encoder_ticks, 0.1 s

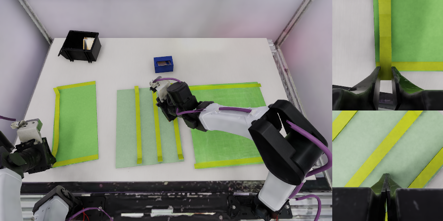R joints 40 111 60 9 -3 -4, 354 10 23, 52 53 -66, 72 -70 1, 0. L joints 42 50 27 -40 14 27, 153 404 42, 48 9 -87, 20 -98 1, 16. Camera 3 8 709, 45 -1 -89, -1 -100 1
2501,3306,2732,2150,2011,2002,0,2521,2620,2352,1592,2212,2350,16

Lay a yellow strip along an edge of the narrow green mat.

2500,3314,2723,2121,2011,2001,0,2523,2622,2351,1595,2205,2351,0
